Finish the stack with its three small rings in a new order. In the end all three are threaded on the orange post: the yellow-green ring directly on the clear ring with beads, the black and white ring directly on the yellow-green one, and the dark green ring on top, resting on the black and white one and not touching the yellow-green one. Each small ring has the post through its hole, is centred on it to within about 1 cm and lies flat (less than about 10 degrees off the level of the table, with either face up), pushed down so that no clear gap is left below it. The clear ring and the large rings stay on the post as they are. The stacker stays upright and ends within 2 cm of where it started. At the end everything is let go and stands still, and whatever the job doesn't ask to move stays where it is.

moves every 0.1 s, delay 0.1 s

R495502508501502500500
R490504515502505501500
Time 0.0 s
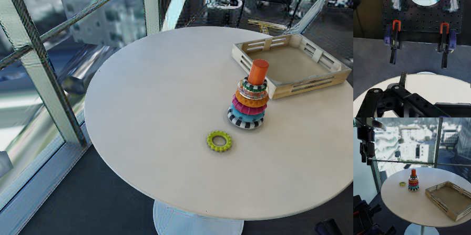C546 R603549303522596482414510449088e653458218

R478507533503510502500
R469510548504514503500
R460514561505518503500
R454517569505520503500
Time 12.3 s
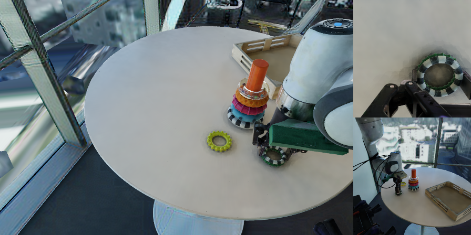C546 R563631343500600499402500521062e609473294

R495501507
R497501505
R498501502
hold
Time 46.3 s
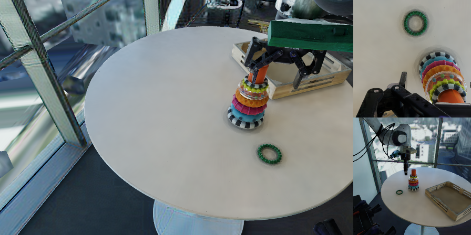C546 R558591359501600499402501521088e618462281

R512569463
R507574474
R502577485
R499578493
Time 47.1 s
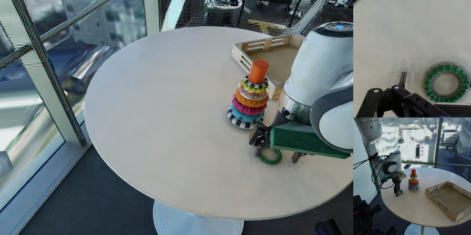C546 R564633340500600498403500522088e607473293

R500500500500500500500
hold
R500499500
hold
R500497501
R499494502
R496493505501499500500
R494492508
R492491510
R490491513502498500500
R491492512
R492493510
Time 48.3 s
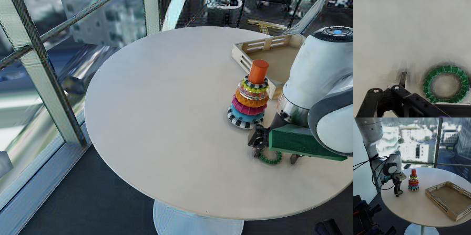C546 R563633341499600499403500522088e606474293

R494494509
R495494508
R496494508
R497495507
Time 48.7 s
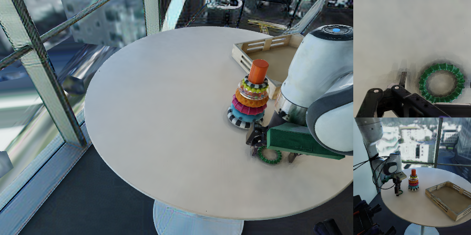C546 R562633342499600499402499522088e606474293

R499496505
R501497502
R501498500
hold
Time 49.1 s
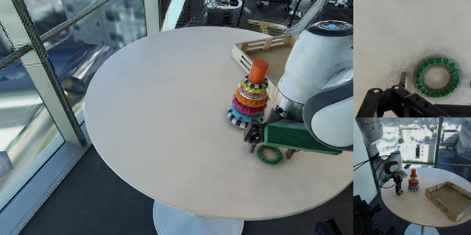C546 R561632343500600500402500521088e606474293

hold
R501500499500500500460
R501500499500500500460
R501500499500500500460
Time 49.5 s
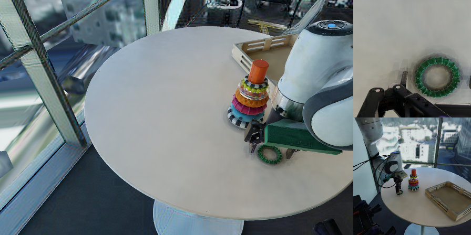C546 R561632343500600500402500521081e606474293

R501500499500500500460
R501500499500500500460
R501500499500500500460
R501500499500500500460
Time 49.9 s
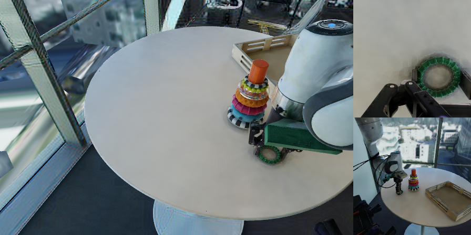C546 R561631343500600500402500521062e606474293

R501500499500500500460
R500491500
R500481500
R500460502
R499441503
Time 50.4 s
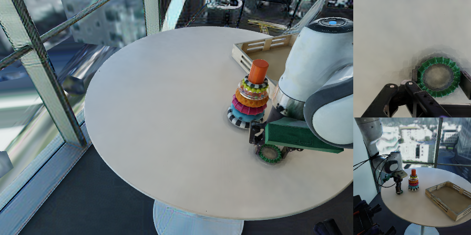C546 R562629344500600500402500521062e607472291

R498424506
R498415508
R496412513
R494414517
